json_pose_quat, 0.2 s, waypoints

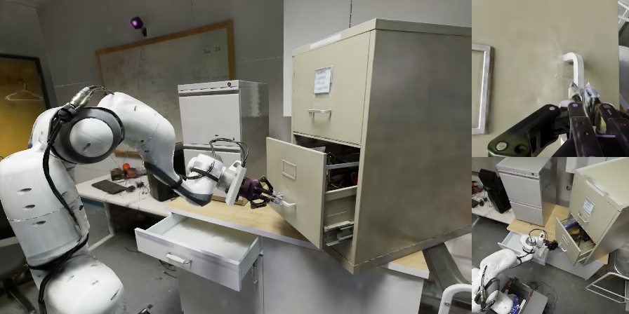R 569 -252 222, 38 -85 -37, -33 25 -91, 12. Camera -159 -539 586, 81 53 -24, 54 -84 -5
{"arm": {"position": [0.569, -0.252, 0.222], "rotation": [0.062, -0.254, 0.788, -0.557], "gripper": 0.012}}

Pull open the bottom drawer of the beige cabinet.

{"arm": {"position": [0.515, -0.207, 0.221], "rotation": [0.068, -0.258, 0.790, -0.552], "gripper": 0.000}}
